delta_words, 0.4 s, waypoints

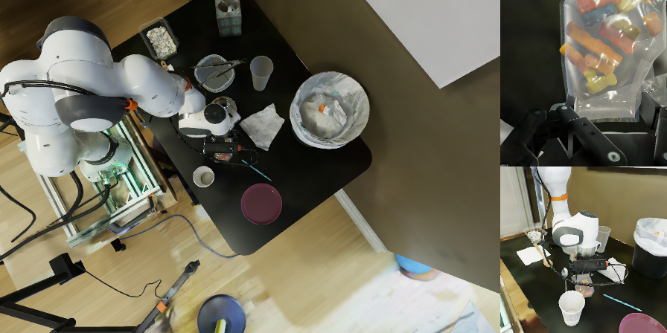R -105 1088 273, -1 100 2, -100 -1 3, 67. Camera 1104, 2 99 12, 100 -2 0

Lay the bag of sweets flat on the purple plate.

R left 6 up 48 near 1 tipleft 1 close 40
